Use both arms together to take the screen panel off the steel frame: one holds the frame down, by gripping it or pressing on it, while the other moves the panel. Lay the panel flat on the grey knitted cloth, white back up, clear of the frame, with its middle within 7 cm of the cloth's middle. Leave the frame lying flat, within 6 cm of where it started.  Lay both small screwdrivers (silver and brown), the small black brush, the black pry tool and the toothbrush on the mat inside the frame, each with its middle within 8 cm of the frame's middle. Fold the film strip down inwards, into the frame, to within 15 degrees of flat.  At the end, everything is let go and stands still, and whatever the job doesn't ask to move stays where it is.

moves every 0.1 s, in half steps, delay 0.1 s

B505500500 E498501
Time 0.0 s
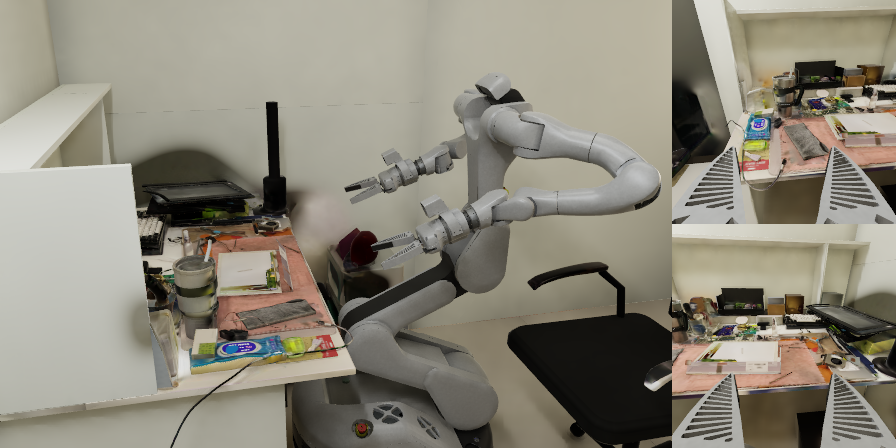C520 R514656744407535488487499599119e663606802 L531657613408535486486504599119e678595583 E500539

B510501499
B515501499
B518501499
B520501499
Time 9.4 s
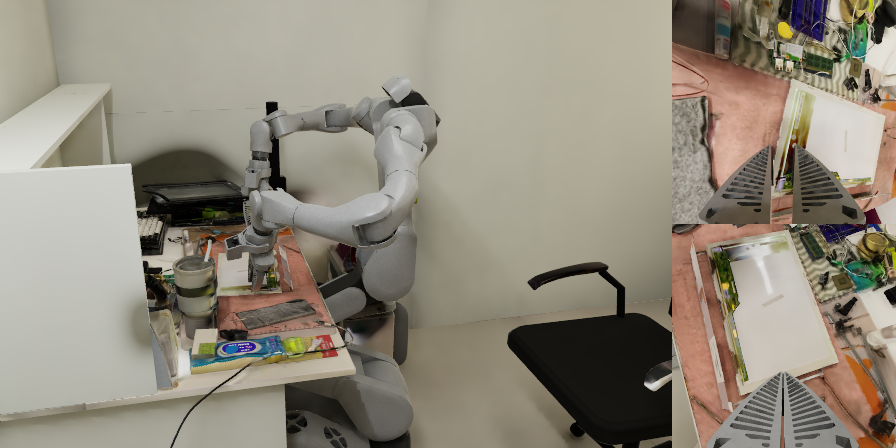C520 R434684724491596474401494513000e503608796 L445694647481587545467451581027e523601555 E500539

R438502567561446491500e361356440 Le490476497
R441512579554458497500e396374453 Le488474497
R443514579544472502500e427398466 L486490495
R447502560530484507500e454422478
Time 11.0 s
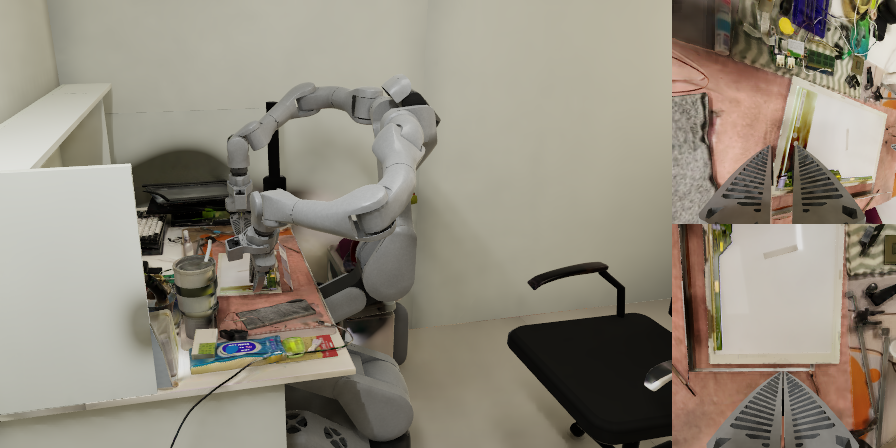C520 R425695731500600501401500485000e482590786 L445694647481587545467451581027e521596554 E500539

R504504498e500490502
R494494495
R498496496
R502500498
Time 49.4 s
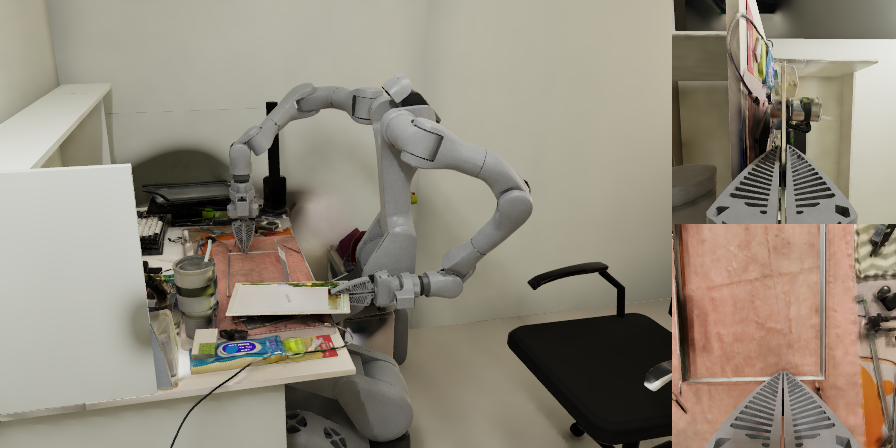C520 R427701728500600498401499486000e482590786 L502690625403498476502400500005e619623615 E500539

L500530498
L498522498
L498518500
L500514500
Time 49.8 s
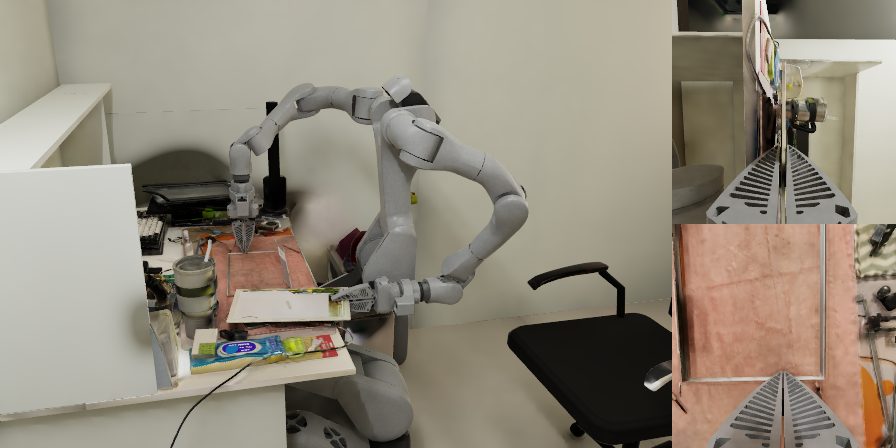C520 R427701728500600498401499486000e482590786 L502695625403498476502400500005e617626615 E500539

L500512498
L500508498
L500508498e499502514
L502510498e499502516
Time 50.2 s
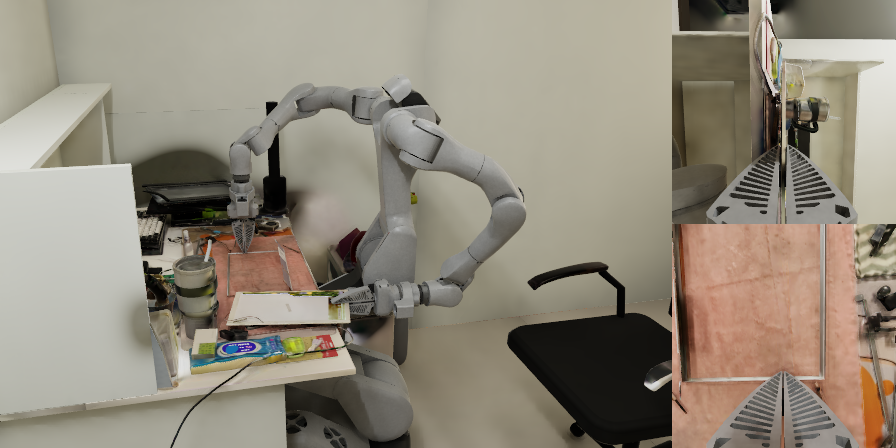C520 R427701728499600498401499486000e482590786 L502697625403498475502400500005e616628616 E500539

L502510504
L500508504
hold
hold
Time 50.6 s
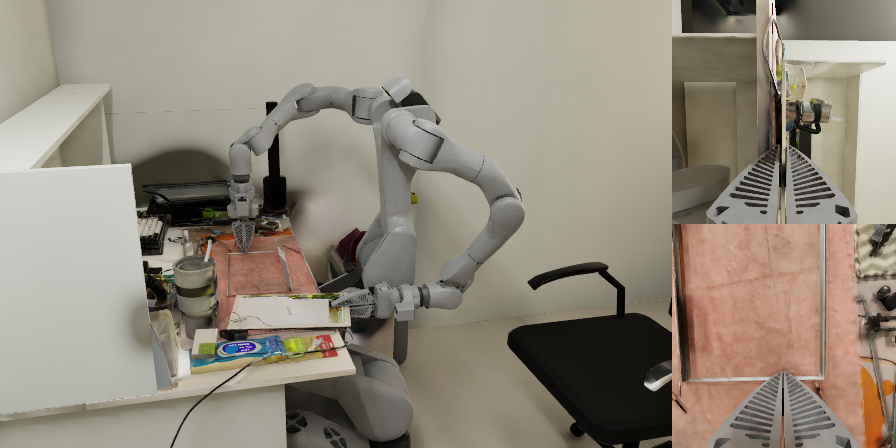C520 R427701728499600498401499486000e482590786 L502699625403499475502400500005e615628618 E500539

hold
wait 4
R500484500 L500500500500498500514
R502466498 L500502500500498500509
R515460491 L500504500500500500520
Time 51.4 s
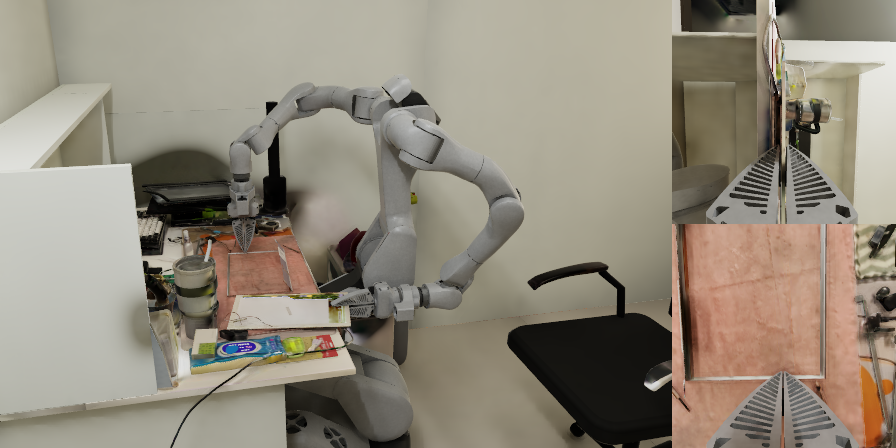C520 R427698728500600498401500486000e482589786 L502699625403498475502400499014e615629618 E500539

R528464482 L500506500500500498513
R547472472 L518504500500500498508
R555474464 L536504499
R555476466 L546508498501500494500
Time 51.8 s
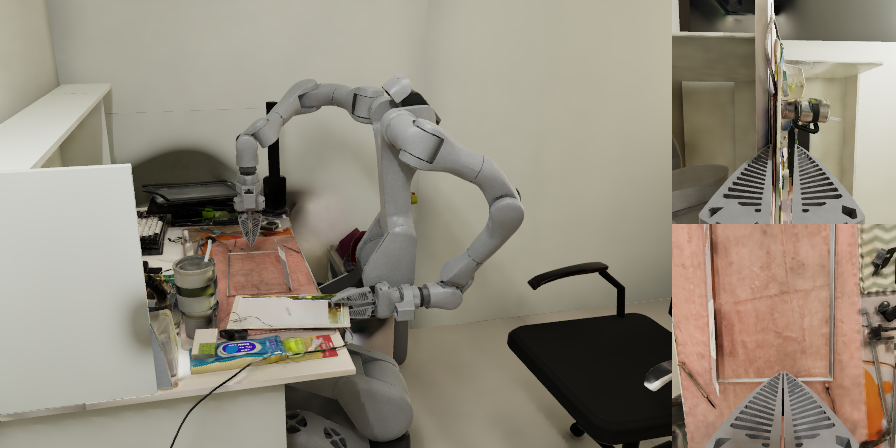C520 R436693724500600499401500486000e483587787 L504698626403497475503400500026e616628618 E500539

R555478466 L549510496501500494500e519474510
R559478465 L550506496501498494500e519472514
R561480465502500500500 L550506504
R568488476 L542486504501500494500
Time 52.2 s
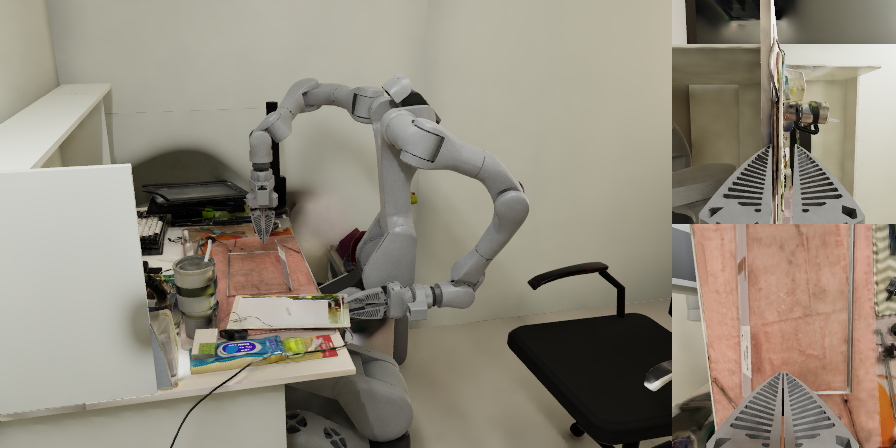C520 R446688718499600499401499486000e483587787 L512699625403500475500400500026e619623619 E500539

R574494484 L534468501503500492500
R559500491 L524470500503500492500
R546512500 L506460504501502492500
R540520503e506504504 L487444507499506492500
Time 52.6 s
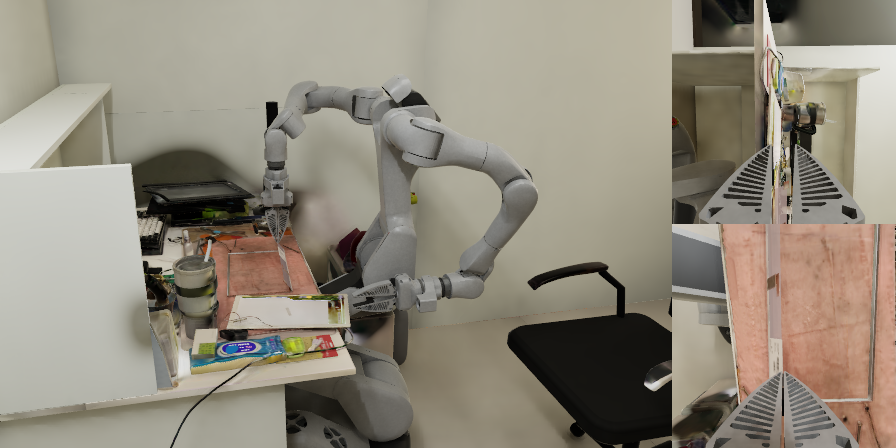C520 R458687716499600500401499486000e482589786 L516692625403504475496400499026e624614618 E500539

R534518503e504498504 L488446505499506492500
R504516498 L469470509495510494500
R488524497 L444488517492514495500
R482532495 L430490516492518497500
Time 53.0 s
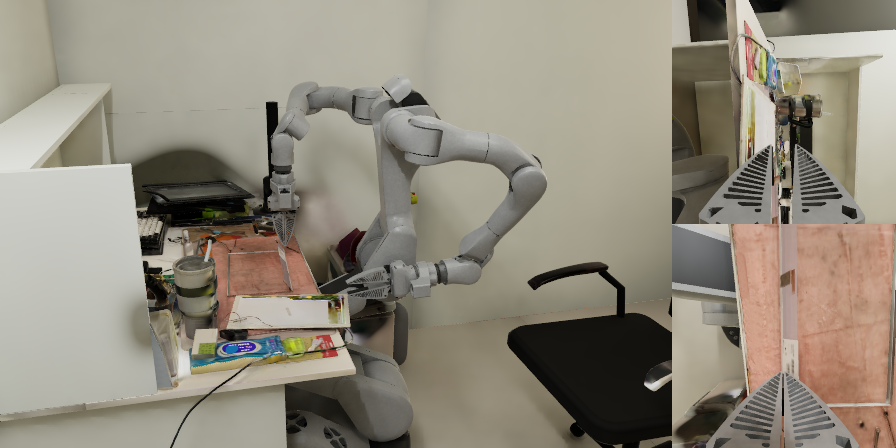C520 R461691716499600500401499486000e482590787 L510685628402508482492400502026e626608613 E500539

R490522495 L453492508494512499500e487514461
R493516493e491488493 L453492512494512499500e483518458
R489518493e489484491 L439496515492514497500
R475512490 L426490518492518499500
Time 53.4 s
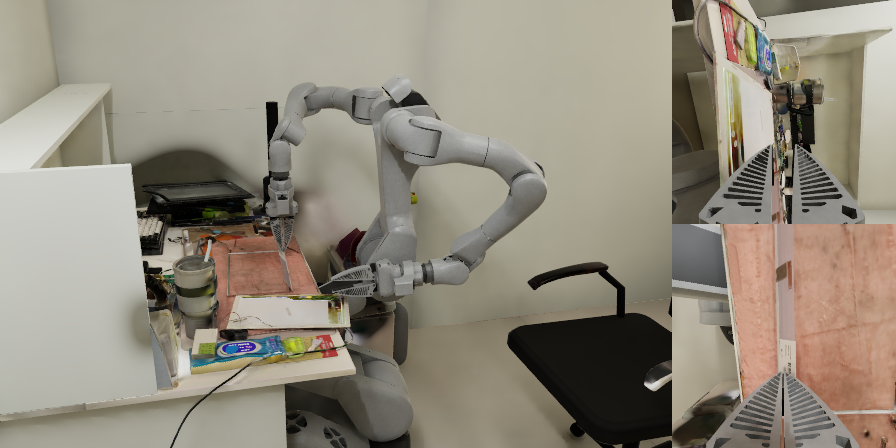C520 R460696716500600500401500486000e482590786 L499684631401508492491401508026e624611607 E500539

R485508493 L453494510494512499500
R490510495 L453494514494512499500
R492514495 L438496517492516497500
R494516496e491486491 L424490520492520497500e464526445
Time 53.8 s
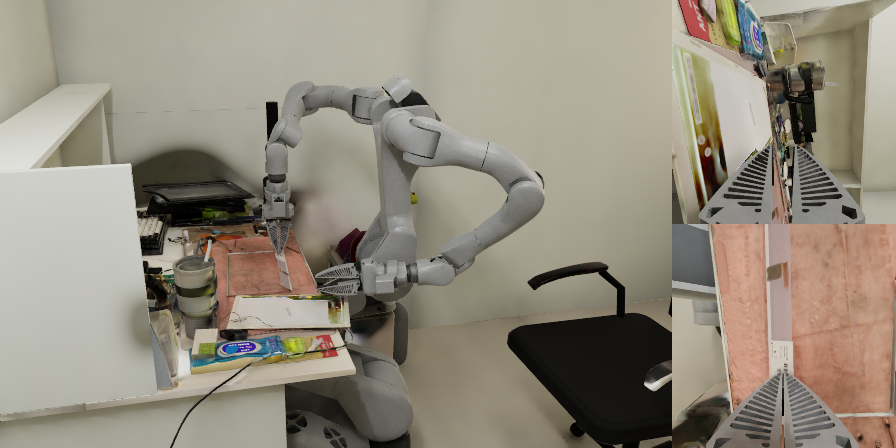C520 R457697716499600500401499486000e480588785 L488684633400509501491401513026e620614600 E500539

R498512496e491480493 L453492514496512500500e471518457
R489500491 L452490516494512499500
R493504493 L438496517492516497500
R498510496 L424488520492520499500
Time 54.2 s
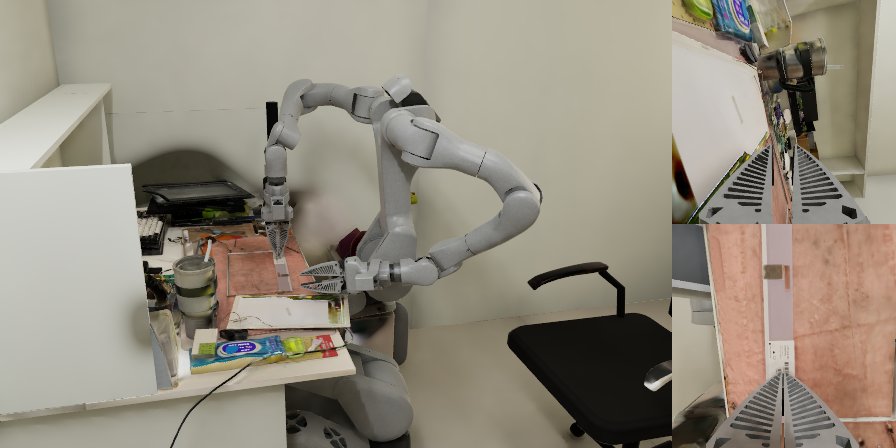C520 R456699715499600500401499486000e479587784 L477683636401511511491402519026e615618593 E500539

R500508496 L452492516496512500500
R502506496e493482493 L452492516494512499500
R500504496e491476493 L440496519492516497500
R491496493 L426488520492520499500
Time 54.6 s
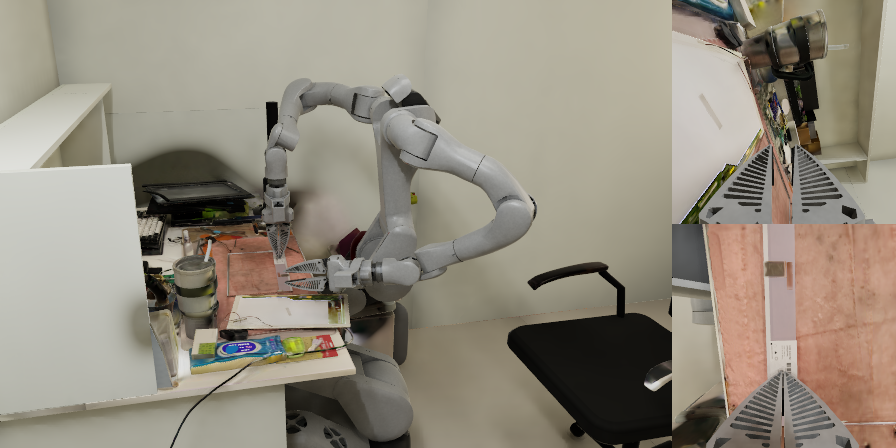C520 R457701716500600500401500486000e479585784 L465682639403513520492403524026e608622586 E500539

R495496494 L451492514496512500500
R500484496 L451494514494512498500
R502468500500498498500 L438498517490516495500
R500456502e500452502 L426492520488520495500
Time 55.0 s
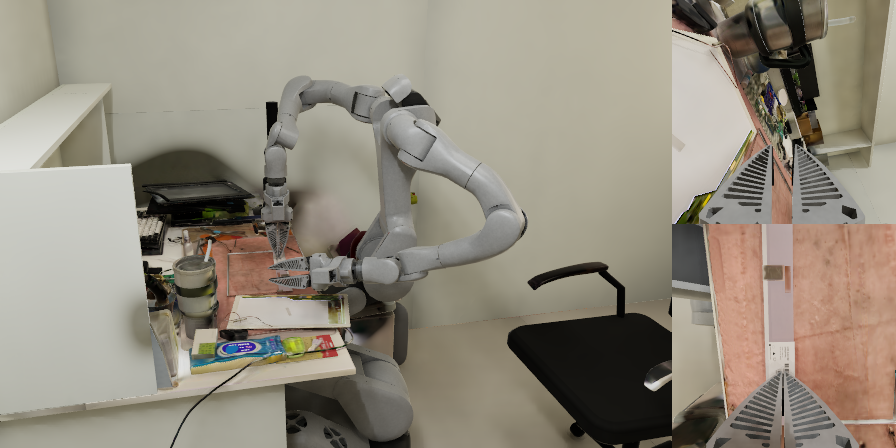C520 R457698715501600500401501485000e479582783 L454681642406517529493405530026e600625580 E500539

R496472502e498458500 L453492514492512497500
R499478508500486504514 L451492514490512495500
R514482521502474502508 L439500515485516491500
R513478517502476502506 L437492515485516493500
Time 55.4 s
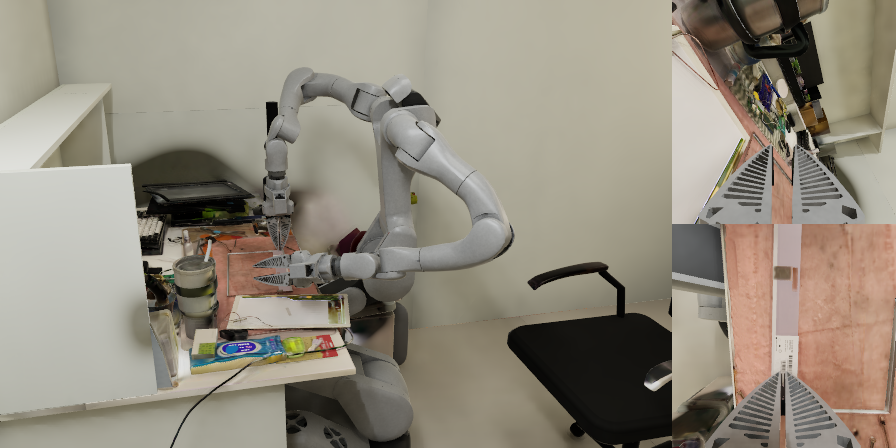C520 R459694719500600501403501476008e480575785 L443681645410524537492408539026e588628573 E500539

R512480521502474504500 L436494517481518490500
R520486530504468504500 L430498516477520486500
R513486517502480502500 L449490510483514492500
R511486517502478502509 L449490510481514492500
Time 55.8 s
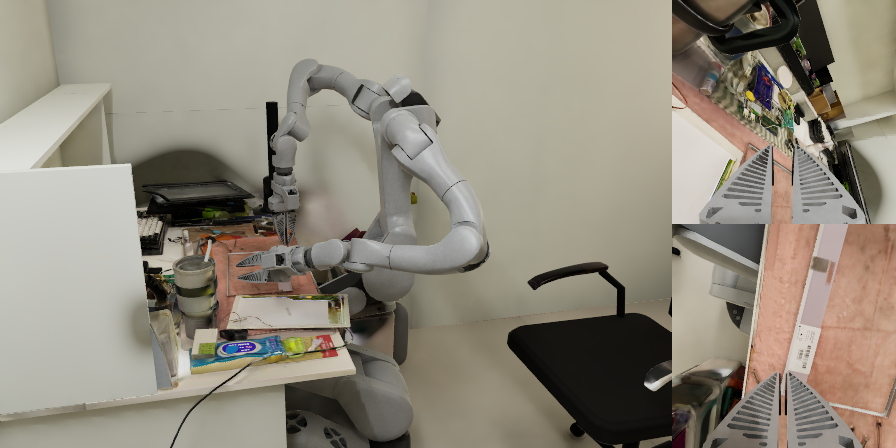C520 R463691723498600503408500460006e486568789 L432681647417536543490415552026e572629566 E500539

R519488532504468502509 L443502511477516484500e405506480
R525488534502464502511 L427496506471518484500e381504482
R519490532502464504507 L426494502469516485500
R512508521502472504506 L424490494469514485500
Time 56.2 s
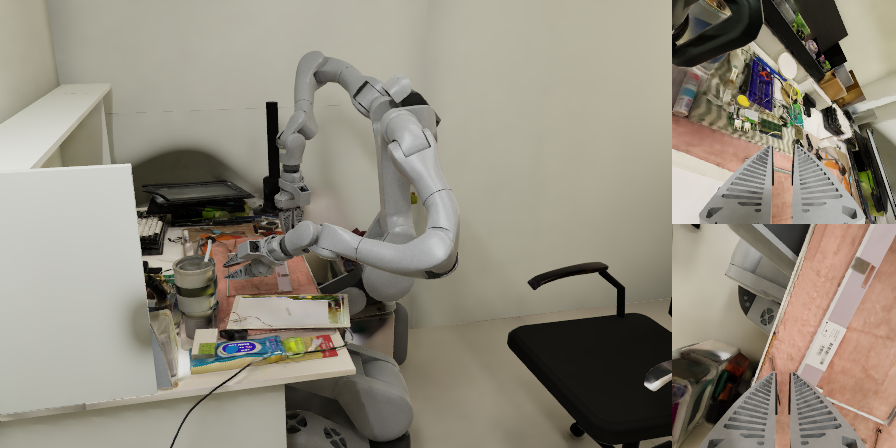C520 R468691731496600506420500440018e491562792 L422684650428554544486428568026e553629563 E500539

R509526513502480504500 L425486486469512483500
R507524509502490500500 L427484480469510483500
R510510503e503512506 L428480478471510484500
Re509514509 L432482476471508482500e367446511
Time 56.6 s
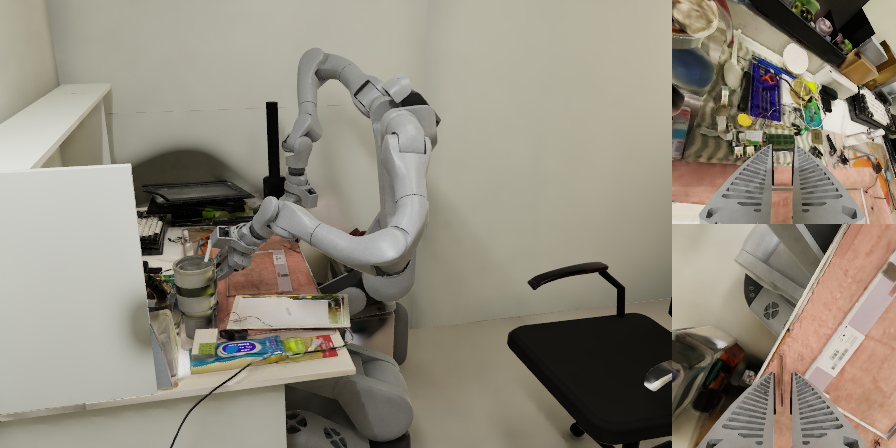C520 R469694733494600507426500432020e493560793 L411686647442573535483446583026e527623563 E500539

L434480472469506481500e358386498
L431474458469504483500
L419462439467500487500
L413456436465498487505e370314543
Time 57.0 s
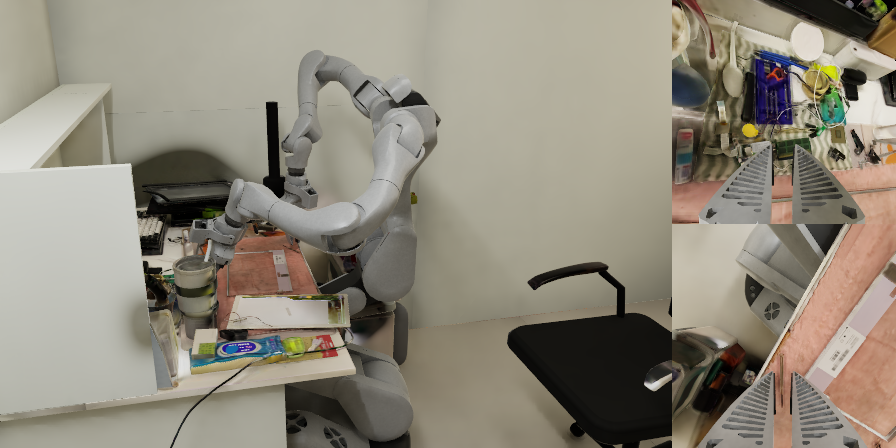C520 R469694733494600506426500433020e493562794 L406691644458588523481467592026e501604567 E500539

Re511510509 L413454440465500485505e375322574
Re511512511 L412452448467500487500e390348595
L415450461471502491500e413386601
L435460482478502494500
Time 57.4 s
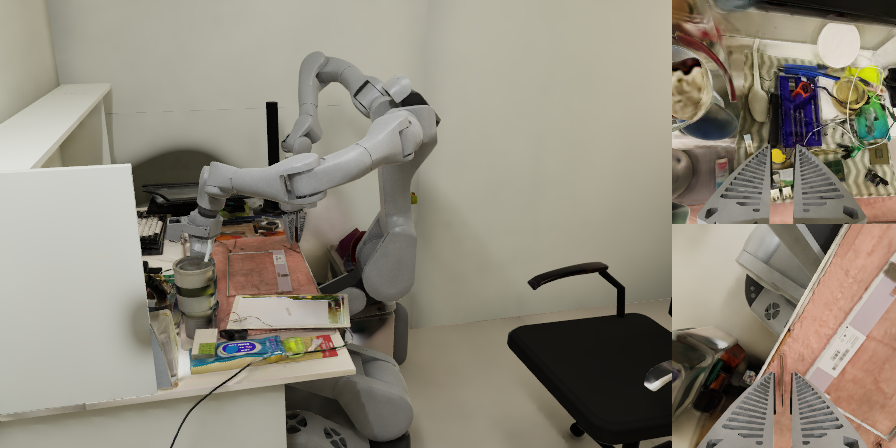C520 R469694733494600506426500433020e494563794 L395689633469595503479490597030e483581579 E500539

L470482499490502495500
L490502501494502496500
Re511514511 L498516498496500496500e483478535
Re513516511 L498518500496500496500e485472537
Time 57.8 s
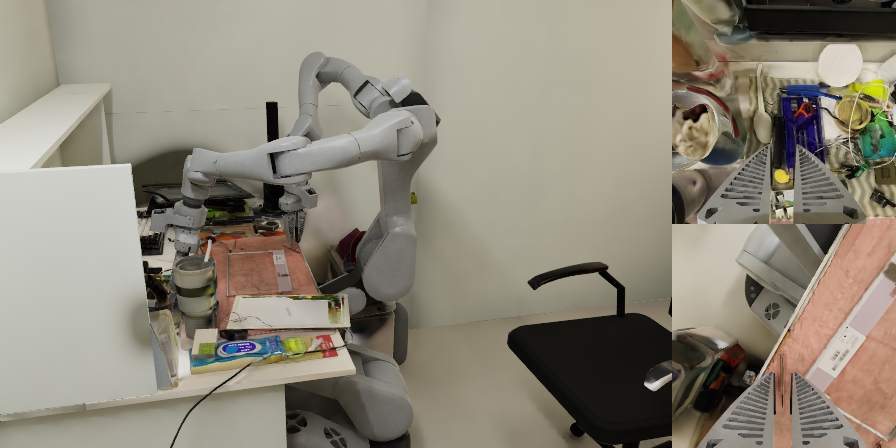C520 R469694733494600507426500433020e494564795 L392690632473596498480497598030e477574589 E500539

R504502500 L484498501
L490500501498500500500
L498510498e490486527
L500512500496500496500e489482533
